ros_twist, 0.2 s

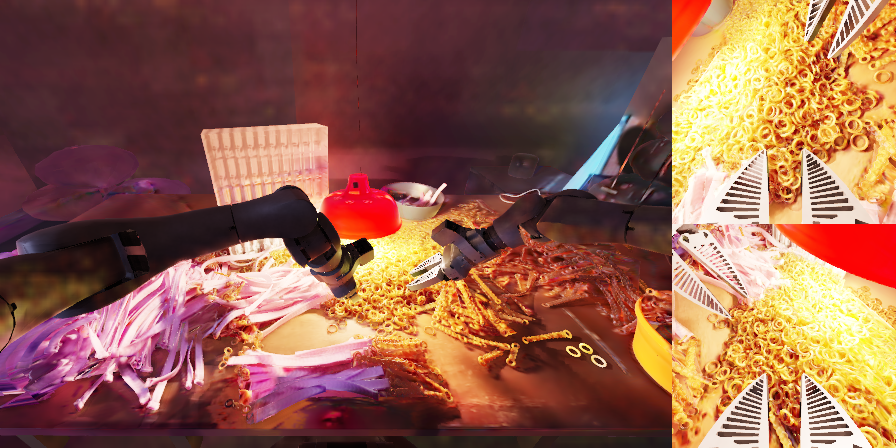R 467 -199 101, 32 54 -78, 92 -38 12, 42. L 435 -17 88, 49 -24 -84, -80 -50 -33, 43. Base. Camera -121 25 626, 86 0 -50, 0 -100 0

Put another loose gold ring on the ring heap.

right_twist: {linear: {x: -0.115, y: -0.044, z: -0.020}, angular: {x: -0.89, y: 0.24, z: 0.76}}
right_gripper: {position: 0.044}
left_twist: {linear: {x: -0.089, y: 0.077, z: -0.019}, angular: {x: 0.58, y: 0.76, z: -0.64}}
left_gripper: {position: 0.044}
cmd_vel: {linear: {x: 0.000, y: 0.000}, angular: {z: 0.00}}
